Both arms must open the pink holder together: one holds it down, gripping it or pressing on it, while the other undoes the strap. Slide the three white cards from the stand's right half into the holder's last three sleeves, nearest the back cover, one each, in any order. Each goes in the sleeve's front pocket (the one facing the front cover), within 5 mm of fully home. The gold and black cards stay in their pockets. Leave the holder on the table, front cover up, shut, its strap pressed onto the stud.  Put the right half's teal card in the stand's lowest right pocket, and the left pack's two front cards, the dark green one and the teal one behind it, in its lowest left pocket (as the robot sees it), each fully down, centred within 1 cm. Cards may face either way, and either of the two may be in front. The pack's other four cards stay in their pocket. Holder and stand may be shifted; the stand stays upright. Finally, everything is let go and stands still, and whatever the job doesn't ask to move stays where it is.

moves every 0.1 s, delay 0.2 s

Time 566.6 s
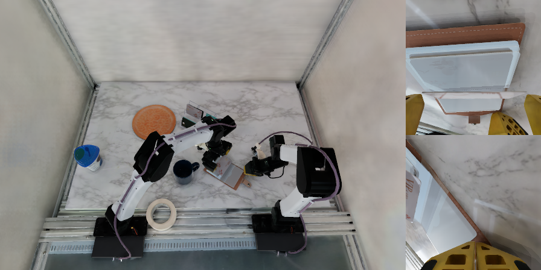C559 R552739347436577500577564504000 L524731355525596484559498581084

R501504496 L504494491496498498500
R501504496 L503494491496498498500
R501504496 L503494491496498499500
R501504496 L502495492497499499500
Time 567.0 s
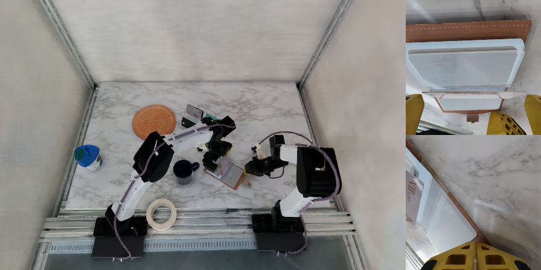C559 R552739347436577500577564504000 L525730354526595483557499582084

R501504496 L501497494
R501504496 L500499496
R501504496 L498500498
R501504496 L497501499
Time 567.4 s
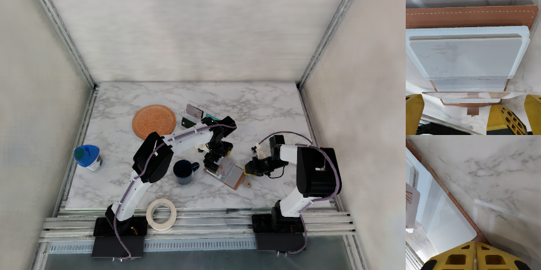C559 R552739347436577500577564504000 L526729353528594482556499583084

R501504496 L497501499
R501504496 L498501499
R501504496 L497501499
R501504496 L497501499
R501504496 L498501499
R501504496 L498501499
R501504496
R501504496
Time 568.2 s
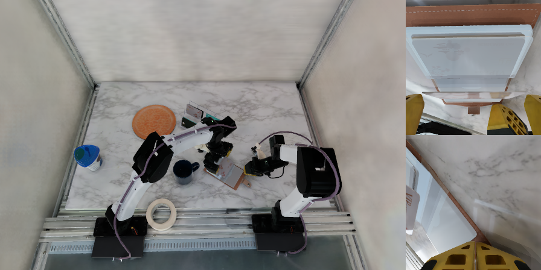C559 R552739347436577500577564504000 L526729352528594481556500583084

R501504496
R501504496
R501504496
R501504496 L499503501500501502500
R501504496 L498506501500501503500
R501504496 L499505502
R501504496 L500507503
R501504496 L502509504
R501504496 L502511504
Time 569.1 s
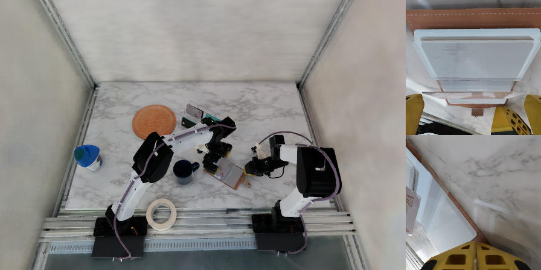C559 R552739347436577500577564504000 L524729351526594480556502583084

R501504496 L503513504
R501504496 L503514504
R501504496 L503514504
R501504496 L503514504
R501504496 L503514504
R501504496 L503514504
R501504496 L503514503
R501504496 L503514503
R501504496 L501512502
R501504495 L500508501
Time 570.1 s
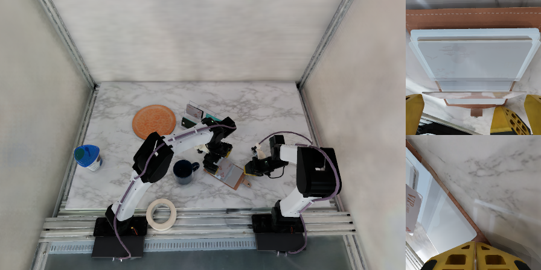C559 R552739347436577500577564504000 L525731352526594480557501582084

R501504496 L500502501
R501504496
R501504496
R501504496
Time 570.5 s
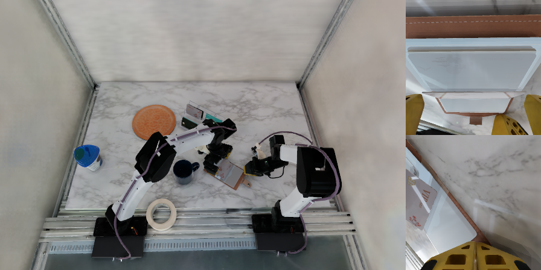C559 R552739347436577500577564504000 L525733352525595480557502582084

R501504496 L499501500
R501504496 L499503500
R501504496 L499504500
R501504496 L499505500
R501504496 L498504500
R501504496 L498504500
R501504496 L498504499
